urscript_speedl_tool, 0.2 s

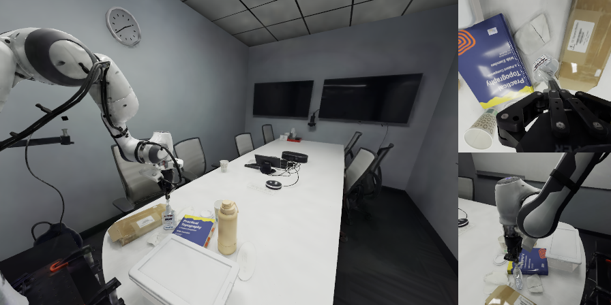R -311 469 745, -1 100 0, -84 -1 54, 0. Camera 668, 1 28 96, 100 -2 0

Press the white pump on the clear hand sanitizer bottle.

speedl(in_tool([0.002, 0.001, 0.046, 0.00, 0.00, 0.00]), a=5)
rq_move(255)
